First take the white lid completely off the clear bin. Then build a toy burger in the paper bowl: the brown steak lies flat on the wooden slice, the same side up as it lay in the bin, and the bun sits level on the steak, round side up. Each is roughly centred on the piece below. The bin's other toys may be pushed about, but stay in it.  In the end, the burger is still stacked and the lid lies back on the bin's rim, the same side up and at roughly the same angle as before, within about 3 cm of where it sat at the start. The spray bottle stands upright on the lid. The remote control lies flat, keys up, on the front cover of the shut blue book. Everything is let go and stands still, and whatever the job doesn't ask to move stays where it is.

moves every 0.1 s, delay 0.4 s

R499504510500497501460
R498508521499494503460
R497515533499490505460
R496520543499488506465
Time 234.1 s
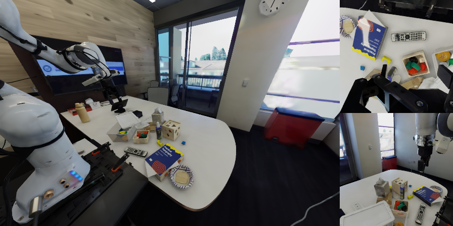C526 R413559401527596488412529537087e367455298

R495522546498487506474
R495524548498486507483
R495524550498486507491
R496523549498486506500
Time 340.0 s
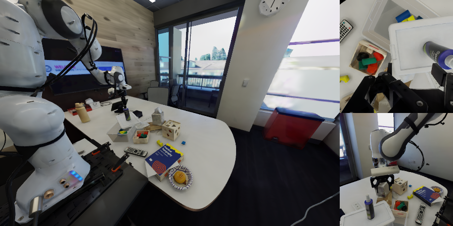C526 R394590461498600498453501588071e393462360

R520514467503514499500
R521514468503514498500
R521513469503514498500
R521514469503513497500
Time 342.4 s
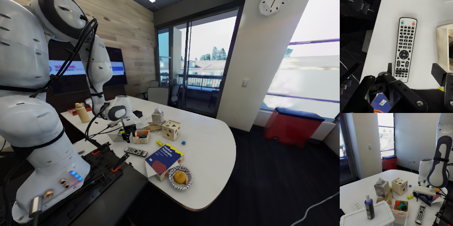C526 R425632396499600498522502598071e407465359

R509513509503505499500
R510512512503505499500
R510510513502504499500
R507506513502503499500
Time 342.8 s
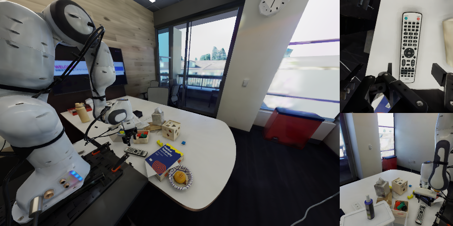C526 R427636392499600498527502596071e409468362

R503503513502502499500
R501499511
R499497510502501499500
R500497510
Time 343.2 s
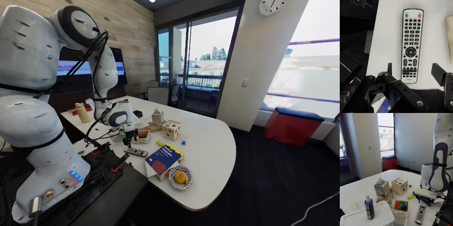C526 R428639392499600498529502596071e411470365

R500497510
R500497510
R501497510
R501497510
R501497509
R501497509
R501498508
R501498506
R501499503
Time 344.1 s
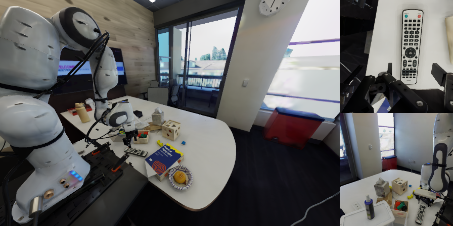C526 R428639392499600498529502596071e411471365

hold
hold
hold
hold
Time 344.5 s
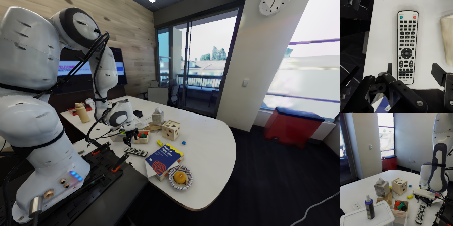C526 R428638394500600499530501595071e411471365

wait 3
R501509501
R502518504
R501533505500500499500
R501547505
R499550503
R500551502
R501550502
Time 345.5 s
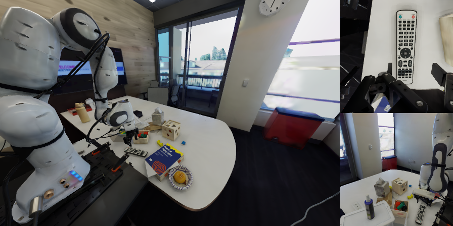C526 R428639395500600500531500595071e411472367

R502547502
R501545502
R501541501
R500538501
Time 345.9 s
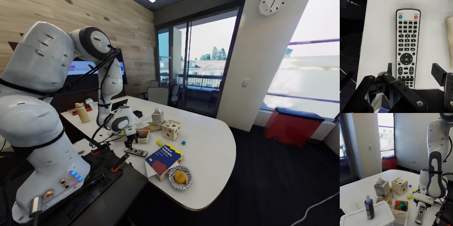C526 R428649396501600500530500595071e415481375

R500530501500501500460
R500523501501501500460
R499516500501501500460
R499511500500501500460
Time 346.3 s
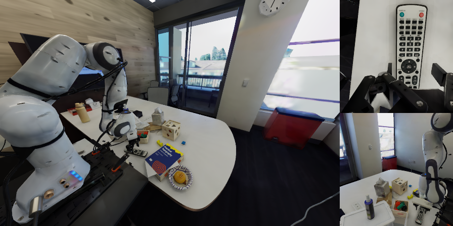C526 R428658396501600500530500595071e418490380

R499509500500501500460
R499508500500501500460
R497500496499501501460
R495491492498501501460
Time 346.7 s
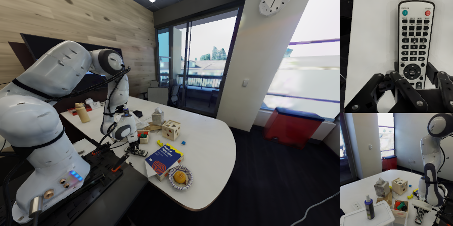C526 R428664396501600500530499595050e419496383

R495476491
R495460491
R503447490498495502490
R512439487499490502490
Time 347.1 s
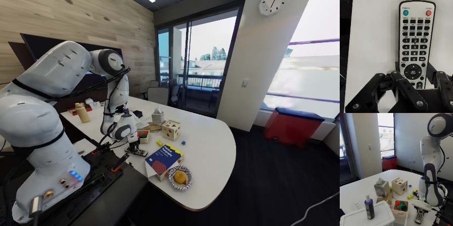C526 R429664396501600500531499595048e419495383

R525444484499487502490
R534453480499485501490
R541466478499485501490
R543477478499485501490
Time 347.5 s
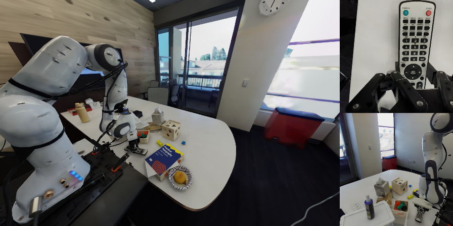C526 R429657396501600500530500595048e418490380

R543484480498485502490
R544489481499485502490
R546492484499485502490
R541494487500486502490
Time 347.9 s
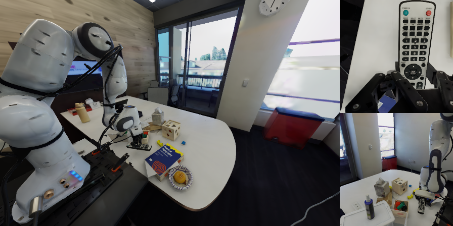C526 R440646393501600500519499598048e421479368

R541496487499486502490
R541498486499486502490
R542500486499485501490
R544501485500485501490
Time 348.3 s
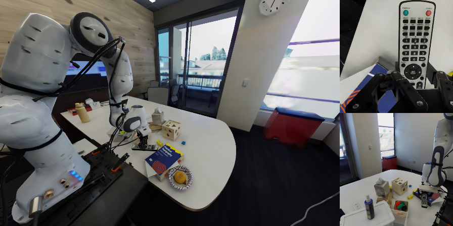C526 R454644387501600500508500600048e428477360

R544503485500485501490
R544503485499485502490
R545506485499485502490
R544509486499485501490
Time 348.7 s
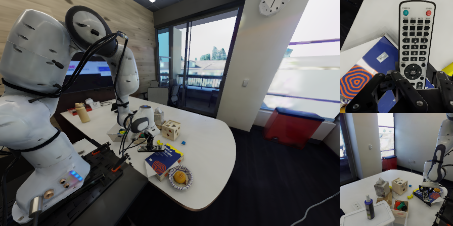C526 R467643383501600500497500600048e435477352

R541510487500485501490
R530510490500488501490
R520515494499490500490
R513518497499492500490
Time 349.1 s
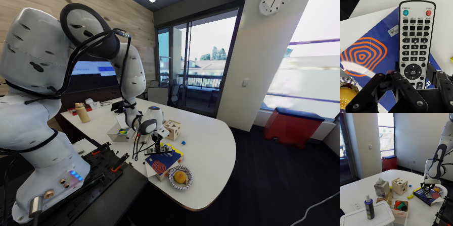C526 R480643379500600500485500599048e441480345

R508520499499493499490
R507516498499494499490
R506515498499495499490
R505512498499496498490
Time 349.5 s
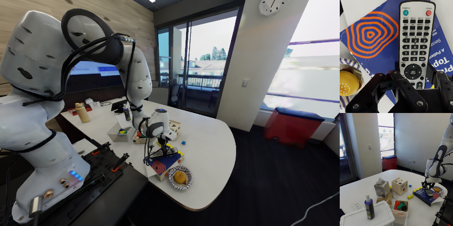C526 R489646376501600501478499597048e446483341

R504511499499496498490
R503509498499496499490
R501506498499496499490
R500504497499497500490
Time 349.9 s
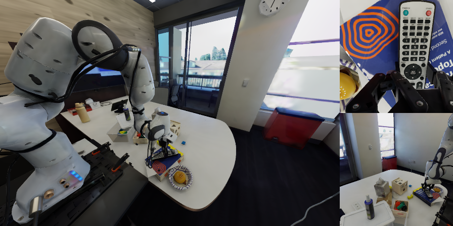C526 R490651376500600500475500597048e449487342

R498502496499497500490
R496501496499497501490
R496501496499497501490
R496501496499497501490
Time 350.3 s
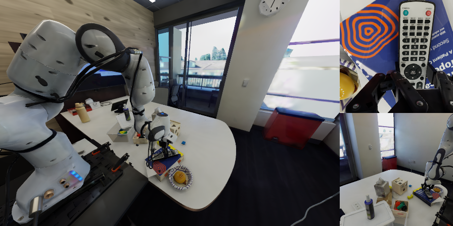C526 R491652376501600500475500597048e449489343

R496501496499497501490
R496501496499497501490
R496501496499497501490
R497501495
R497501495
R497501496
R497501496
R497501496
R497501497
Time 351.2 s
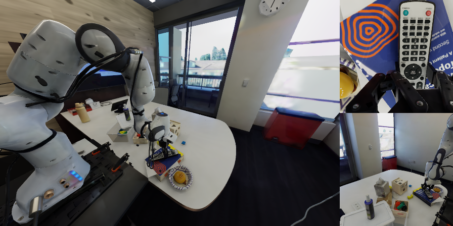C526 R490652376501600500473500596048e449488343

R497501497
R498501497
R498501497
R498501498
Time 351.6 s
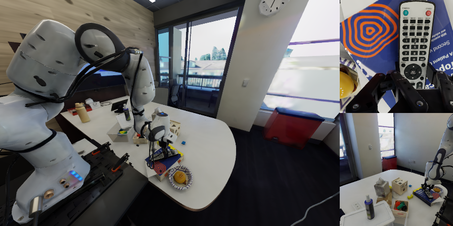C526 R490652375501600500472500596048e449488342

R498501498
R498500498
R498500498
R498500498
R498500498
R498501498
R498501499
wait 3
R499501500500500500526
R499501500500500500526
R499501500500500500526
R502499502501500499520
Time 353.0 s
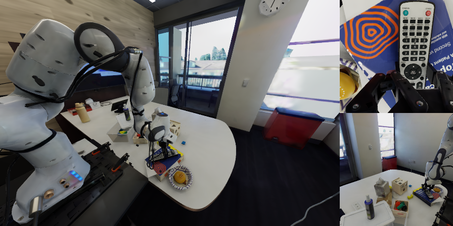C526 R490652375500600500472501596048e449488342

R503488504502500499512
R502477503502500500500
R501459503
R501443501
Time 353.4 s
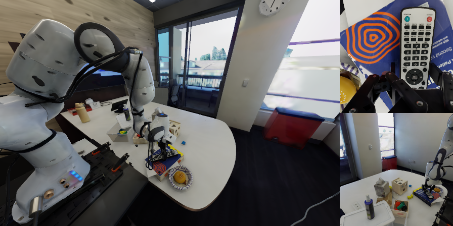C526 R488653374499600498472501596066e449488342

R500433500501500499514
R499428499500500499514
R496434499500501499512
R495442499
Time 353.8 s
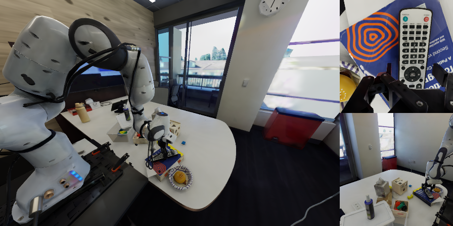C526 R488649374498600500472500596074e448485339

R494456499
R495467500
R497480501
R500489503
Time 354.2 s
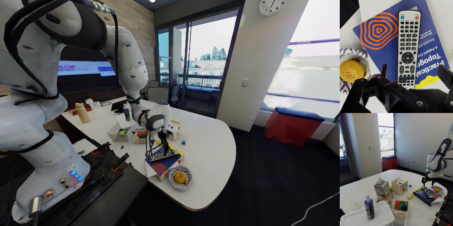C526 R490632374499600500471500596088e440474333

R502495505501501499500
R504497506
R504497506
R504497506
